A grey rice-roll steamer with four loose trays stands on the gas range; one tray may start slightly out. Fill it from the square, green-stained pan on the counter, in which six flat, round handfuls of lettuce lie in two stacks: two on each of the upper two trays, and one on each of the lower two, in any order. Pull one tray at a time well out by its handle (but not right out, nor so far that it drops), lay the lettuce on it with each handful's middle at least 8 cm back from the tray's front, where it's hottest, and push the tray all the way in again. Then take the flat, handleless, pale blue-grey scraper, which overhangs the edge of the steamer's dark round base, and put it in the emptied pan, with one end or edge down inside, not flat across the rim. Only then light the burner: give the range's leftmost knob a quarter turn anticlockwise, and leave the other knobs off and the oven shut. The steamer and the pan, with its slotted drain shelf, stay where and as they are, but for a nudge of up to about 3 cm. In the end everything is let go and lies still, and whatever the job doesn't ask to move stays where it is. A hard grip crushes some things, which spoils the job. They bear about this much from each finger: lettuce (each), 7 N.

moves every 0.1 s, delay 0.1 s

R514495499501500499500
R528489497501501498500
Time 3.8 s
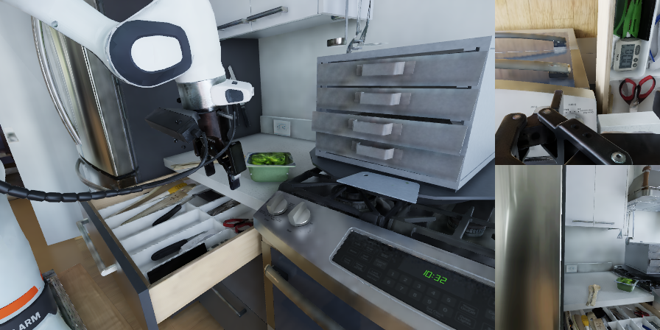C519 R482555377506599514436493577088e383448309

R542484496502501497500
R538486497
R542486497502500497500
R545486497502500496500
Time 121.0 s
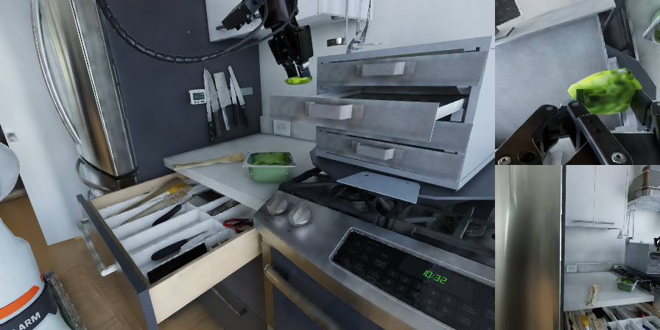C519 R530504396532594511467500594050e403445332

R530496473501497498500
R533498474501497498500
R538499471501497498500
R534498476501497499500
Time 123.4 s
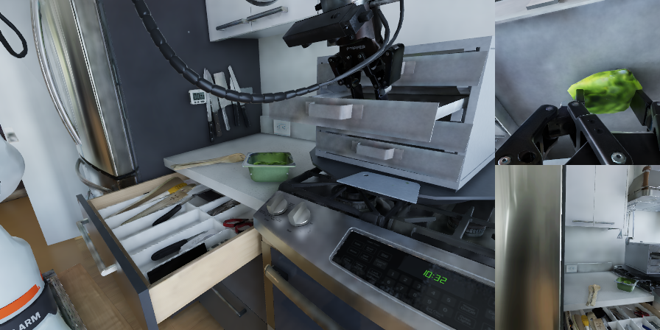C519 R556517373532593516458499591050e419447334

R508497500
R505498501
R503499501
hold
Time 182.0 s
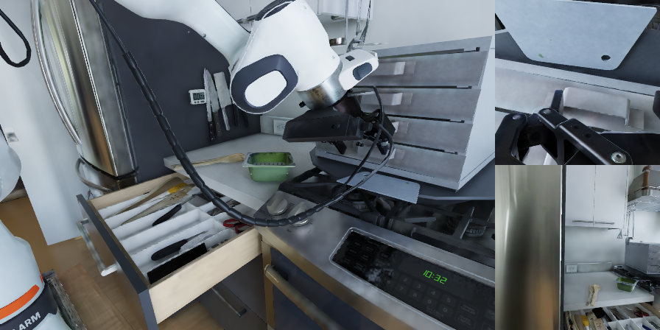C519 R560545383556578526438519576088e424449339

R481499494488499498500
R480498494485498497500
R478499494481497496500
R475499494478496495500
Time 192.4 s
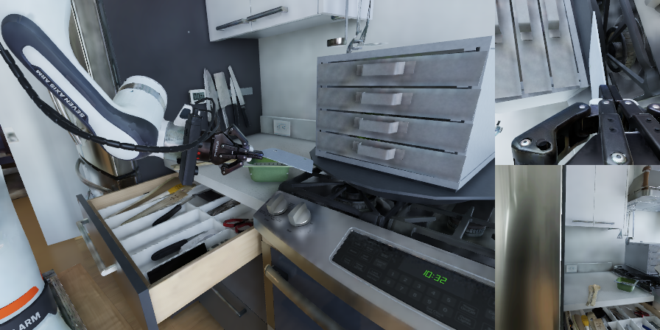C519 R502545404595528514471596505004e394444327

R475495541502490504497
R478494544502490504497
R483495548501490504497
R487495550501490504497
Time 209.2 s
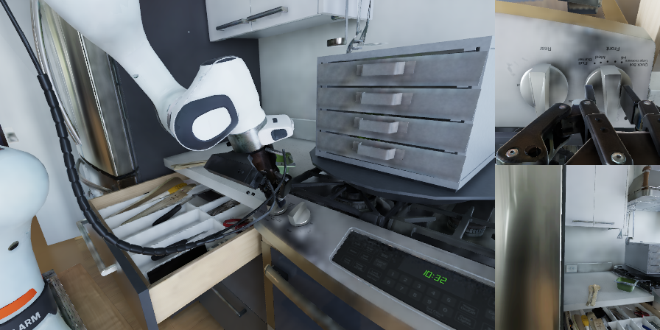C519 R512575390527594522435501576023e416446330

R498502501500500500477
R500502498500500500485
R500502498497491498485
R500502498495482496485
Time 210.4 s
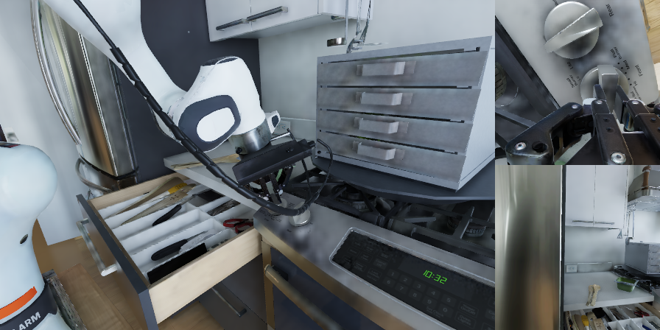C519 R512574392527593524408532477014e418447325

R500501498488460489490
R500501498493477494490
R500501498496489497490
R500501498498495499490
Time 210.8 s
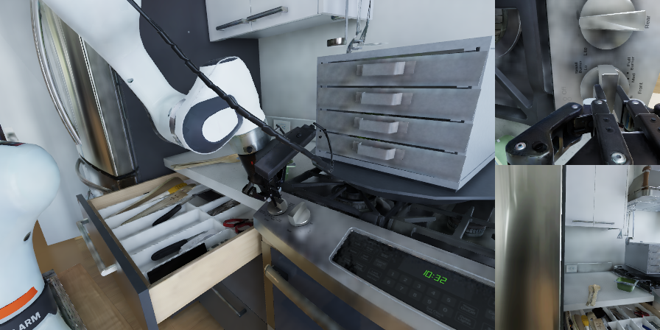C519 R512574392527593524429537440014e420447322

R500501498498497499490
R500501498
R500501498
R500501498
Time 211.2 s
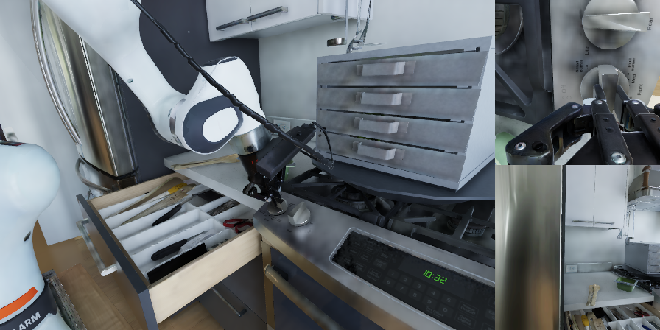C519 R512574392528593524430537438014e420447321

R500501498499499500540
R500501498499499500540
R494484494499499500540
R494478493499499500540
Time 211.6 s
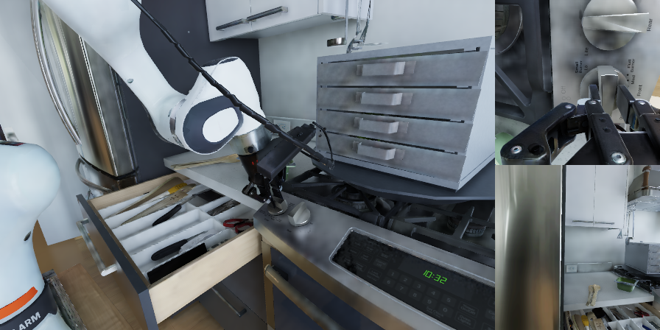C519 R512574391528593524431537438028e419447321

R487457489500500501540
R482440485502501501540
R478425482503502501538
R481438485504502501529
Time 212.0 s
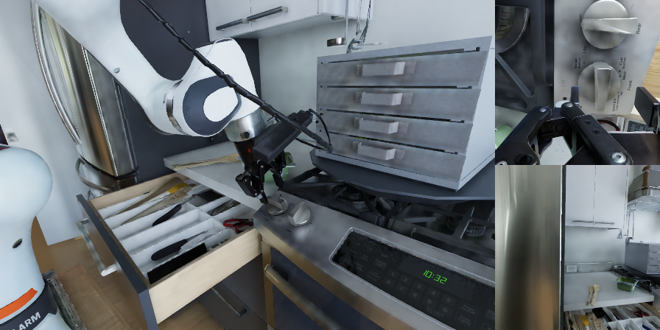C519 R509563389527594521432534435067e413448311

R485457489504502500520
R488479493503501500512
R489493495
R490500497
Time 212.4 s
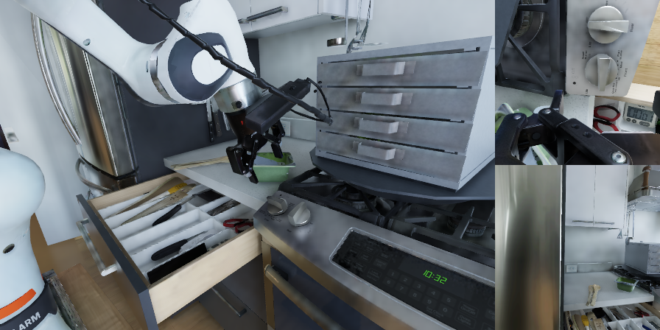C519 R508552387528593525432537437088e407450298

R491501497
R493500497
R496498497
R498498498
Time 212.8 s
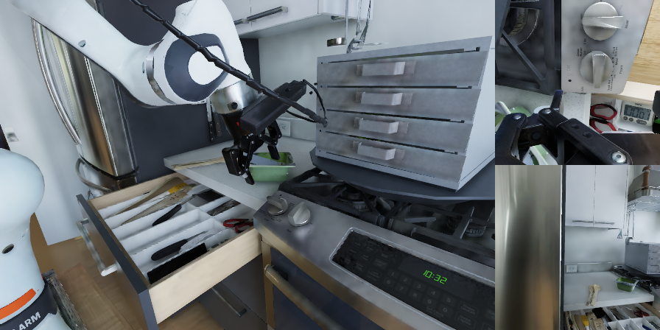C519 R506553386528593524432536437088e406450297

R499498499
hold
hold
hold
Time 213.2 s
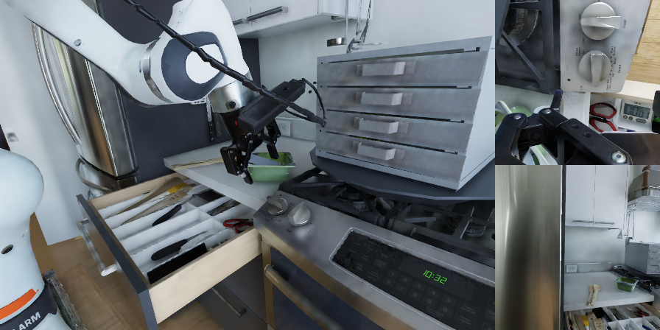C519 R505552386528593524431537437088e406451296

hold
hold
hold
hold
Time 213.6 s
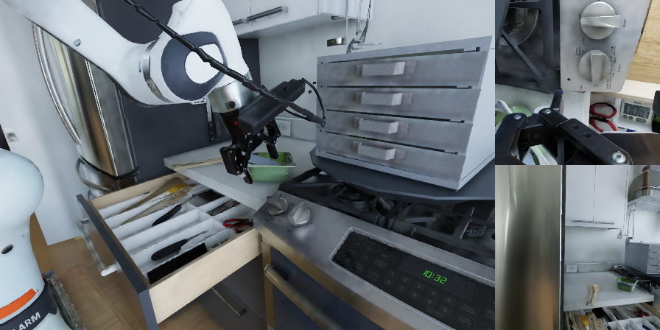C519 R505552386528593524431537437088e405451296

hold
hold
hold
hold
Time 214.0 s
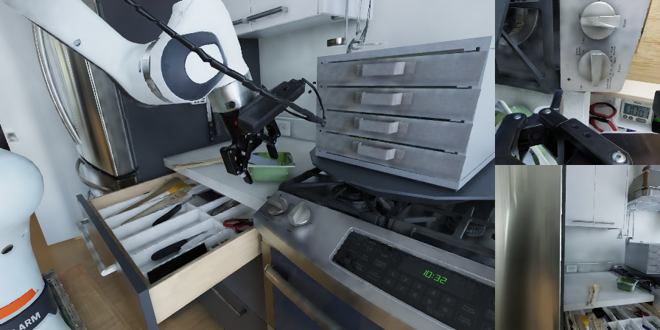C519 R505552386528593524431537437088e406451296

hold
hold
hold
hold
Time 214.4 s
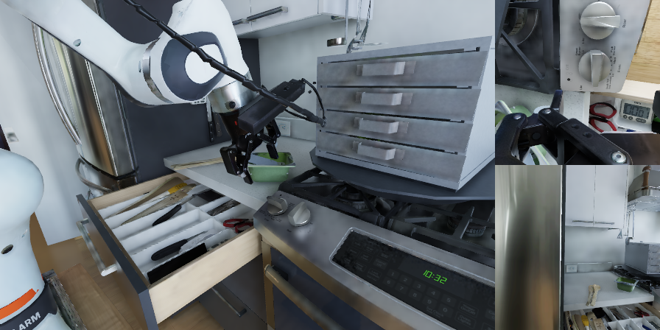C519 R505552386528593524431537437088e406451296

done
